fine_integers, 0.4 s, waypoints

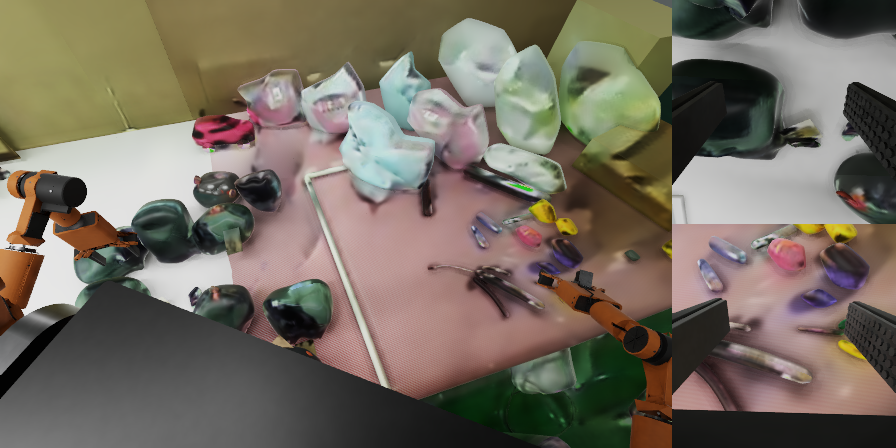R 625 -390 164, 75 1 -66, 1 -100 0, 73. L 278 700 183, 11 11 -99, 65 -76 -1, 73. Base. Head 20 53. Camera 56 21 910, 57 20 -80, 34 -94 0
62486,-39041,16422,-28521,-192,-12972,7260,27826,70045,18299,-28822,-10579,-2205,7260,0,0,0,3481,9190

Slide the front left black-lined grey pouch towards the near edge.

62514,-38995,16422,-28517,-203,-12970,7260,24033,78708,19030,-28404,-10785,-3129,7260,0,0,12,3458,9186
